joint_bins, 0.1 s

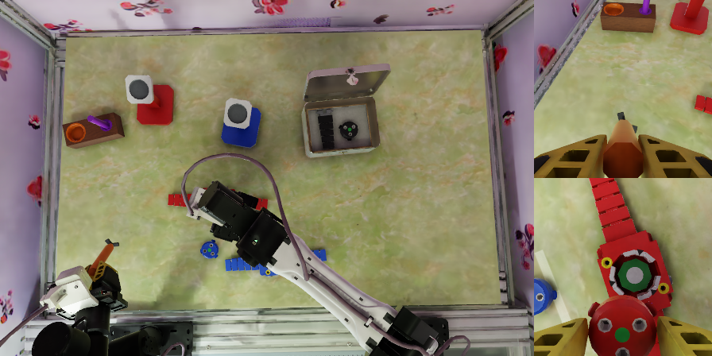R joints 52 124 103 -44 -7 -14, 305 118 92, 15 41 -90, 93 -36 -1, 42. L joints 18 20 28 -42 1 1, 198 365 169, 78 24 -58, 30 -96 0, 18. Camera 307 20 862, 9 0 -100, -2 -100 0

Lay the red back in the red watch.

129 135 139 124 130 135 73 128 128 128 128 128 128 9
